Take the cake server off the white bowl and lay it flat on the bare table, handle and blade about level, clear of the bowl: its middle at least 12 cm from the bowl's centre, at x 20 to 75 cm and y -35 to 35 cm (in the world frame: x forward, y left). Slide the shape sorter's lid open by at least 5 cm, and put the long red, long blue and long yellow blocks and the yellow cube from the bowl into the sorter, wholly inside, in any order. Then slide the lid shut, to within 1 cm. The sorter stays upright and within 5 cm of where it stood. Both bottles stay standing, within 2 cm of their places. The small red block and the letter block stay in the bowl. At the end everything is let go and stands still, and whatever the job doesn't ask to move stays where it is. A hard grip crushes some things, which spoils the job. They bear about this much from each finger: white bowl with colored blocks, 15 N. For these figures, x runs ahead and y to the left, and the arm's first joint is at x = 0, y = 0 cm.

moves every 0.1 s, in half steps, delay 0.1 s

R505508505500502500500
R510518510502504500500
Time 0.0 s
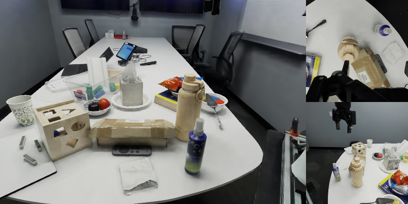C525 R542501388507599489452493413088e637437329

R527542527504512501500
R543564544508520501500
R566588563510528502460
R582604572514534503460
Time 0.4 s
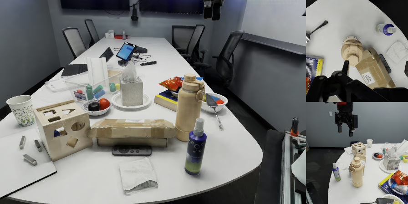C525 R544506392506599489447494415087e637437329

R590612574516538503460
R593614570518540503460
R591616568518540503464
R587618567520540504474
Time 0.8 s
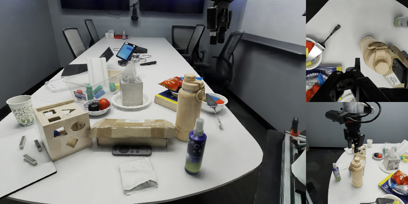C525 R555522405505600493433498426052e638437326

R581620566519540506483
R578622565519540506493
R570626564517542505500
R563632565516542503500
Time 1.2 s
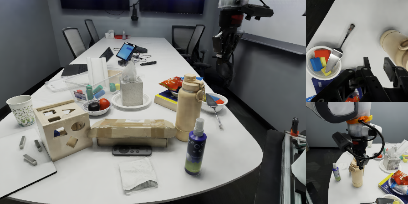C525 R566540416501600501419502441030e637437326

R554638563516544503500
R548644562516544503500
R539650556513544504500
R531652552513544506500
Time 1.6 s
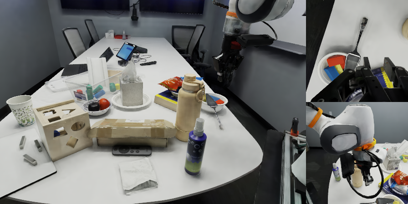C525 R574560425499600509408503460030e629435333

R523638541511542506500
R515626531509538504500
R509594520508528503500
R502566513506520503500
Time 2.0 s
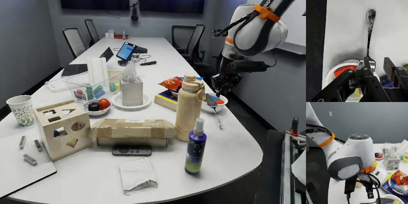C525 R577580431499599515402502480030e618435349

R499536506504512503500
R499514506504508503500
R497500506
R499496506
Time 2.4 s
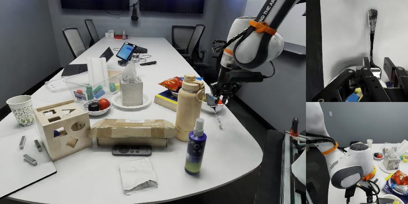C525 R578587432498599516401501486030e613437357

R499496504
R499496504
R500496502
hold
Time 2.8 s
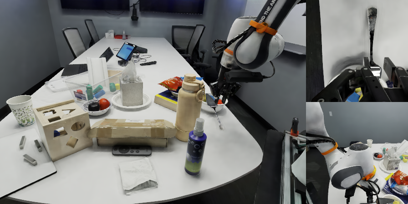C525 R578586432498599517401500487030e613437357

hold
hold
R500508502
R499518504
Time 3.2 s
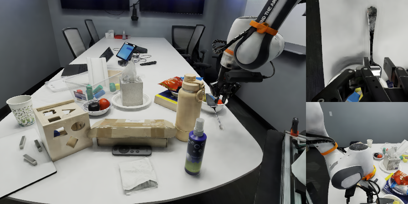C525 R577586433498599517401500487030e613437357

R499542506
R499562508
R498576510
R501580514
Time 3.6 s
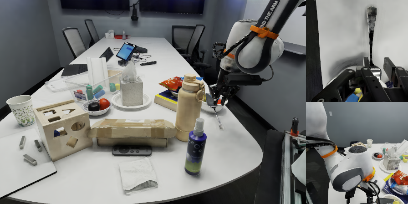C525 R577590433497598518401500487030e611438361

R503570519
R501560518
R499542514
R500526512
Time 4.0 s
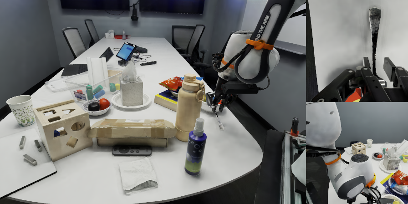C525 R577599434497598517401499487030e606442370

R502514509
R503508507
R503506507
R503506505
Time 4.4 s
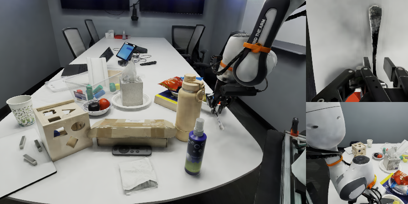C525 R577601434497599517401499487030e604443373

R503506505500500498470
R502506502500500498470
R502504502500500498473
R500502500500500498483
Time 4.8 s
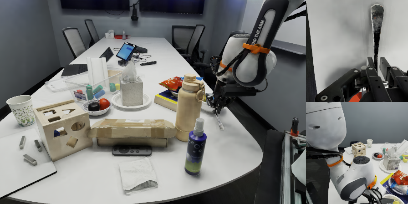C525 R577601435498598517401500487012e603444373

R500500500500500500493
R500500500500500500494
R502500500500500500494
R502500500500500500494
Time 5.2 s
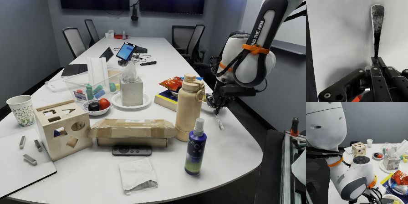C525 R577601435499598517401501487006e603444373

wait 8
R503486496
R503472494
R504458491
R504446487498496500495
R503438464491490496495
R500436443487482496495
R498442412475472491495
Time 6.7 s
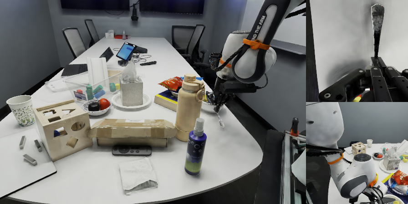C525 R577597435499599516401501486006e605442370

R494452389468462488495
R489482384460456487495
R484510389458452486495
R485532414459458488495
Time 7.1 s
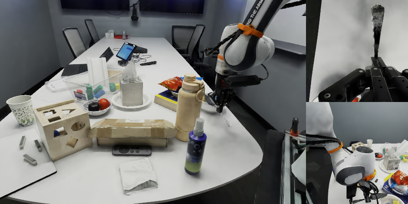C525 R576594423504600501405505469006e608439362

R482544442463464491495
R481552468472474497495
R483556483478482498495
R484552487484490499495
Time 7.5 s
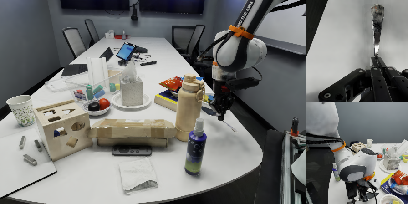C525 R576600415511599488412504453006e605440366

R484546487489494502495
R483536491493496503495
R481528492495496503495
R483516493497496504495
